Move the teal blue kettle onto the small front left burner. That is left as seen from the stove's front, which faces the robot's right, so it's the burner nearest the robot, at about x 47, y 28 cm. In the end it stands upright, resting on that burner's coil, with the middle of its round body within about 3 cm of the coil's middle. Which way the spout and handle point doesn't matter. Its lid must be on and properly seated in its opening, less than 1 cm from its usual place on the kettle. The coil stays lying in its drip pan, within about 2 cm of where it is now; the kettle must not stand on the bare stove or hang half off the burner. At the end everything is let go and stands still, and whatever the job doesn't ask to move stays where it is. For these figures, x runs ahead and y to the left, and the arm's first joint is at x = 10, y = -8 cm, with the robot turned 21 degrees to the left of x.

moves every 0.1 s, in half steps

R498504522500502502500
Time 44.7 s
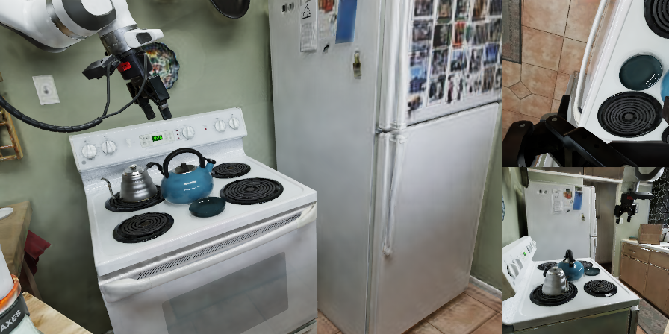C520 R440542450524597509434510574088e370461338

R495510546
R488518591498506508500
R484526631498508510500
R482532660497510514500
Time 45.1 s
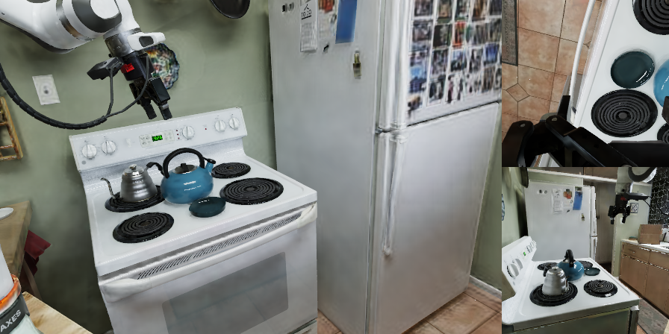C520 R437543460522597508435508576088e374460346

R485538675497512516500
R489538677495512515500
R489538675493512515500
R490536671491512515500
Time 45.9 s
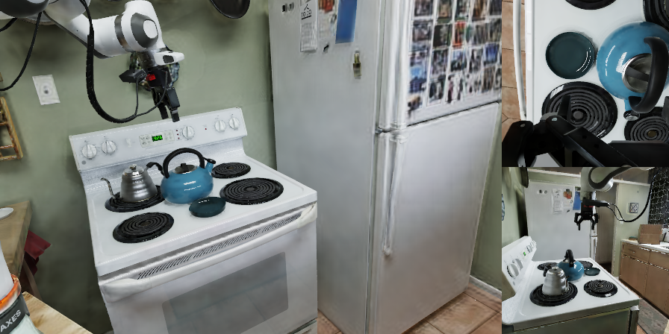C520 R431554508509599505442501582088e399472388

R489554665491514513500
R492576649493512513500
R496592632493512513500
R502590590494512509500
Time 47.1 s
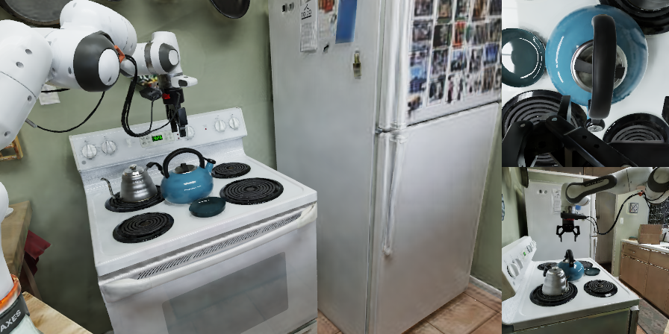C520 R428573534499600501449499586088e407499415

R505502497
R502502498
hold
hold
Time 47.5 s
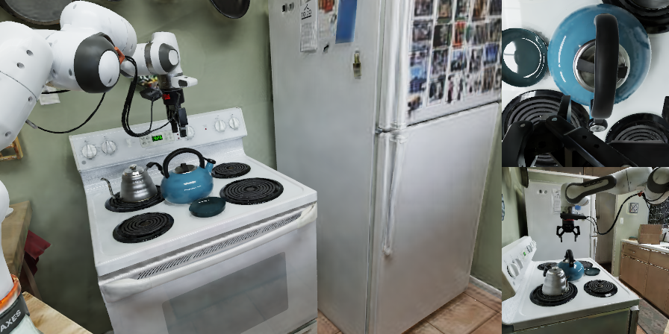C520 R429573534500600500449500586088e407500416

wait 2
R500522498
R501544496
R501574496502502500500
R503596496
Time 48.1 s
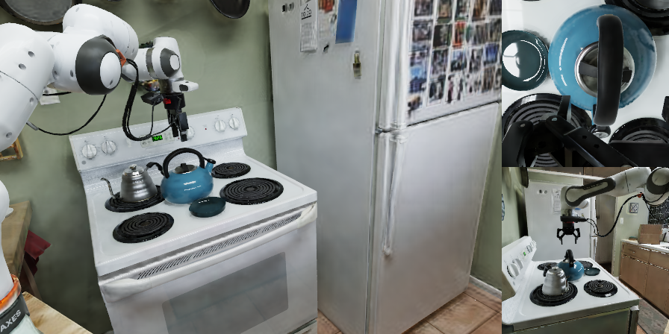C520 R429579533500600499450501586088e407501416

R502590498
R502572498
R500540498
R500516500
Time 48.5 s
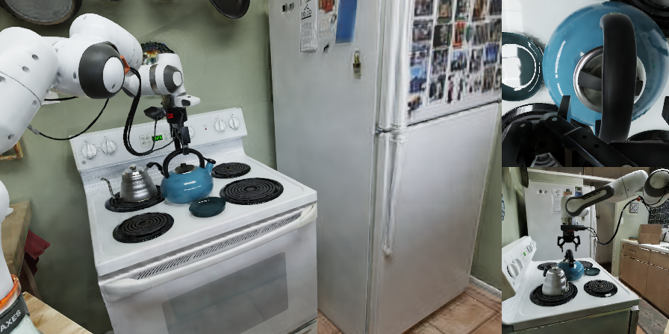C520 R429590533500600498450502587088e408503417

hold
hold
hold
R502500500504502499460
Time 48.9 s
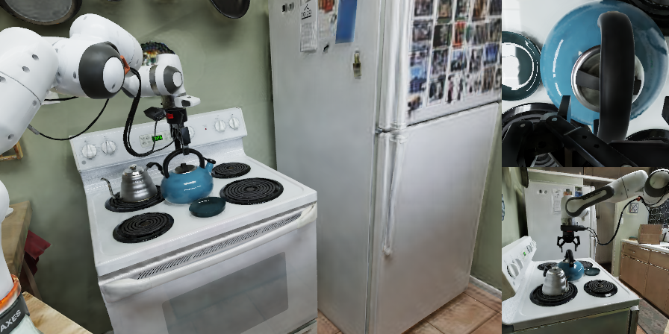C520 R429590534500600499450500587087e408503417

R501500494504502501460
R500500492502500500460
R500500490500500500460
R498498491500500500460
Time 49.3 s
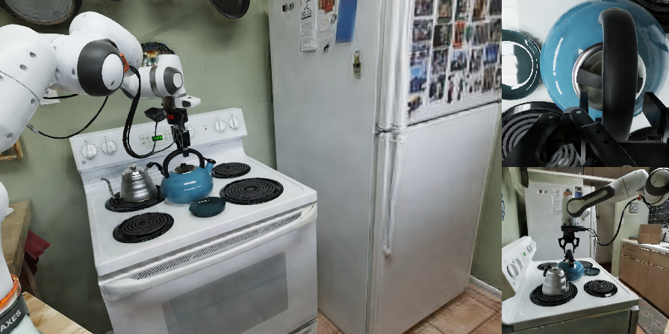C520 R430590533500600501451500587052e408502416

R495498495500500500460
R496498499500500502460
R498500502500500502463
R500502502500500502472
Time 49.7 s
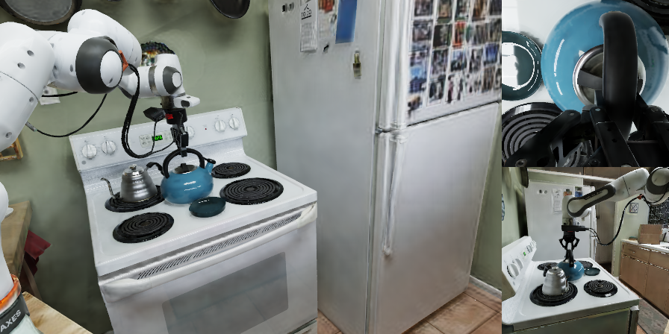C520 R429590533501600501451500587029e408500416

R500502502500500502472
R500484502500500502472
R500468502
R491434482
R485400464
R471394421
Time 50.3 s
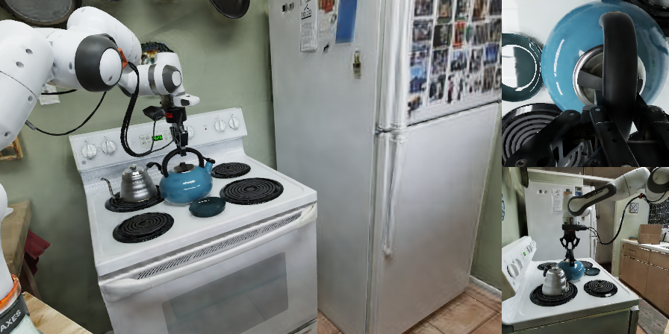C520 R429587531500600501450499587029e408497413

R458396383
R444416354
R439436339
R433452336
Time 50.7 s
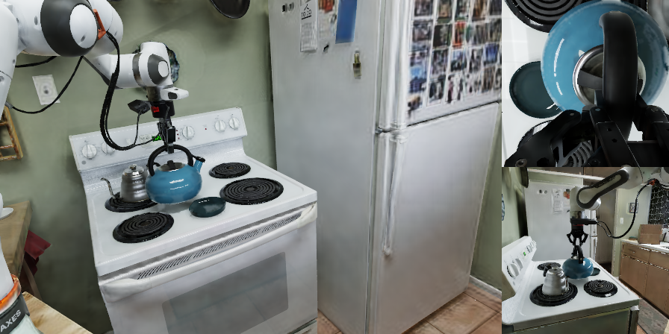C520 R421581513499600498450501586029e404481400

R431458337
R429458345505504497490
R429454355507504497490
R437462377509502498490
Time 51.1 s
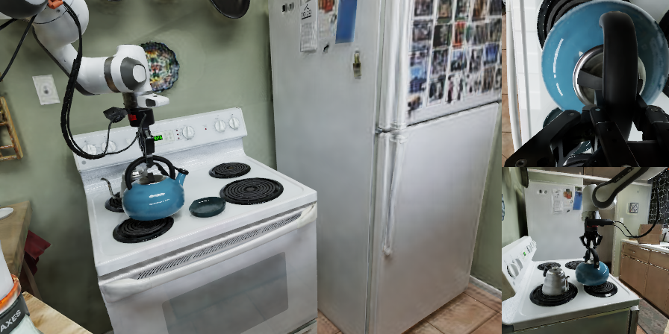C520 R409582490498600495450504586029e396469384

R445470397511502498490
R464484434513502498490
R478494465513502498490
R493494496513500498490
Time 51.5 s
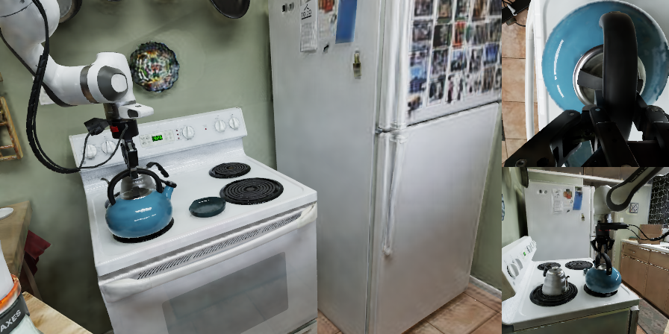C520 R403586475500600495450504587029e389463374

R498490518513500498490
R499494524510500500490
R499500524508500502490
R499502524508500502490
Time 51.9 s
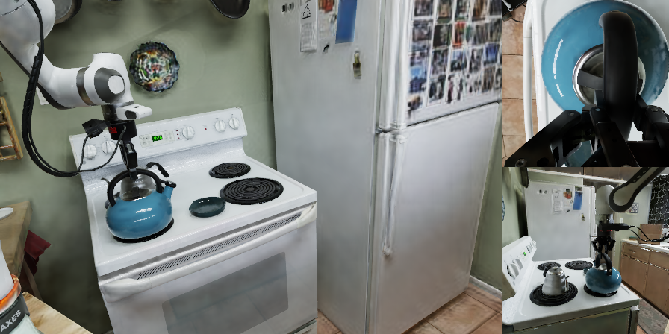C520 R403587475501600497450503587029e388463373

R499504524506502501490
R499504524505502503490
R499504524505502503490
R499504524505502503490
R499504524505500503490
R499504524505502503490
R499504524505500503490
R499504524505502503490
R499504524505502503490
R499504524505500503540
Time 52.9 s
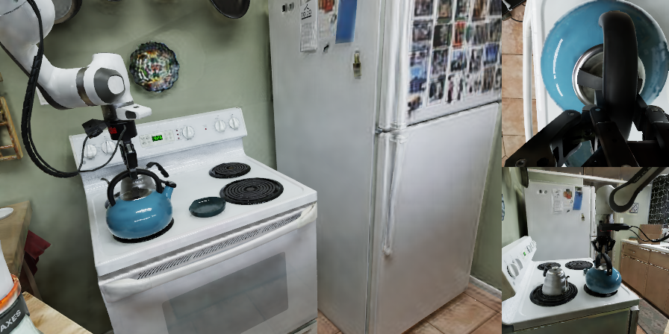C520 R403587475501600498450502587029e388463373

R499502524505500503540
R499500524505502503540
R499494524505500503540
R499478524504500503540
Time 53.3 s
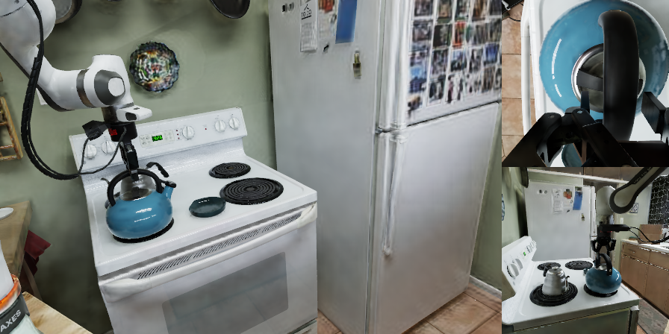C520 R403588475501600499450502587059e388463373

R500464522504500503533
R498432522504500503524
R498402520504500503515
R497382516502500502506
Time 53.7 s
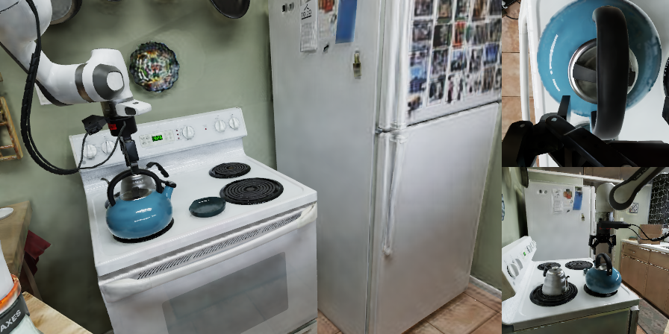C520 R403582477501600500452500587088e387462371

R496372509
R495388507
R495408505499496506500
R495440505497496505500
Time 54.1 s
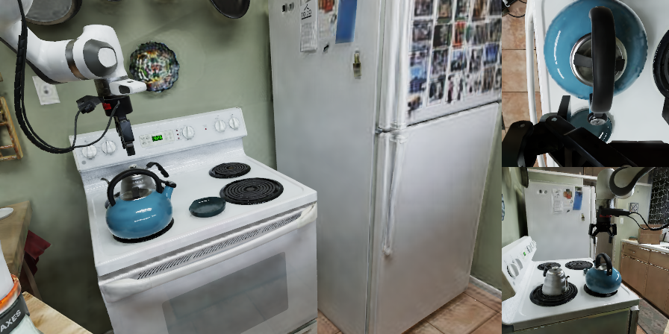C520 R403569477502600501453500588088e383461365

R495462507497494505500
R495474507497494505500
R496478509496494507500
R496478509499494506500
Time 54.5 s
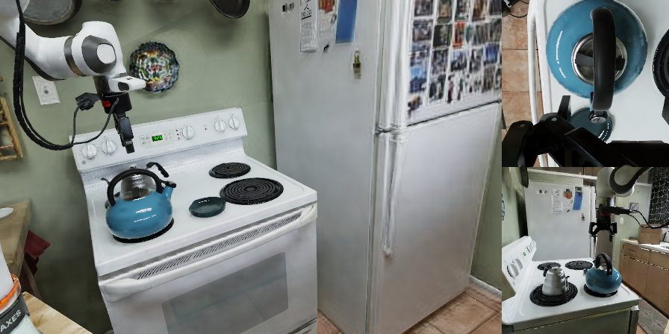C520 R403567477502600501452500588088e383461365

R496478509499496506500
R496480509499496506500
R496486507
R499494506
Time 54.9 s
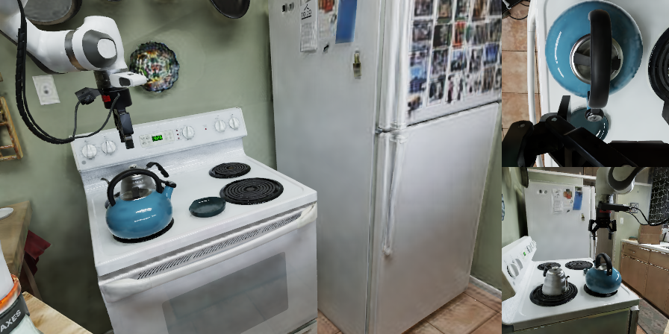C520 R403564477500600500451500587088e383461365

R499502504
R498506502
R498506502
hold
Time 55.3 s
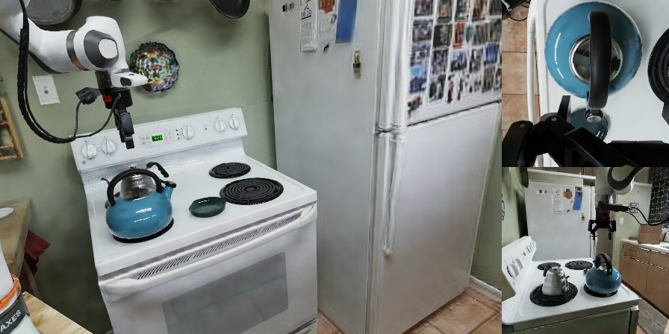C520 R403565478499600500450500587088e383461365

hold
hold
hold
hold
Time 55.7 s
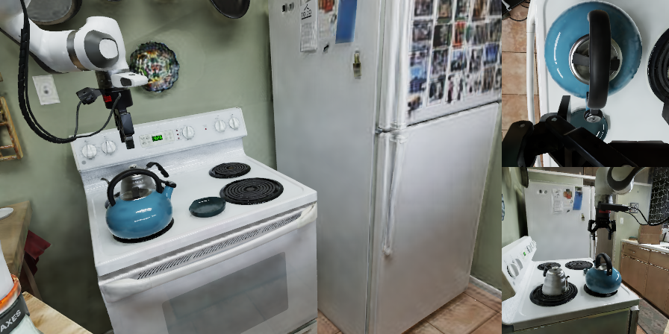C520 R403565478499600500450500587088e384461365

hold
hold
hold
hold
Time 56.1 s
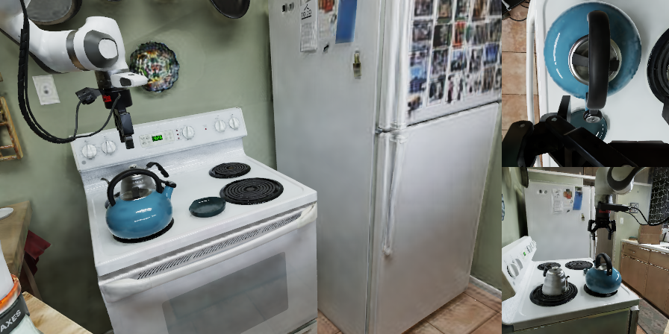C520 R403565478499600500450500587088e384461365

hold
hold
hold
hold
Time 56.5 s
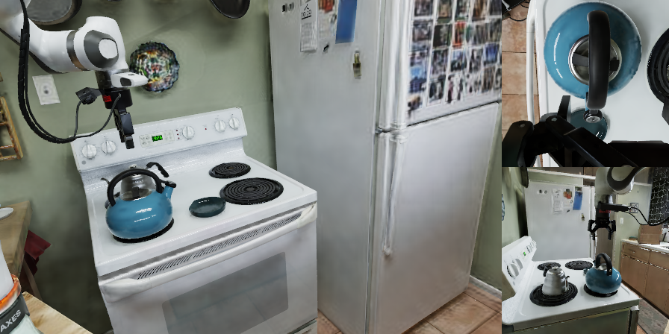C520 R403565478499600500450500587088e384461365

done
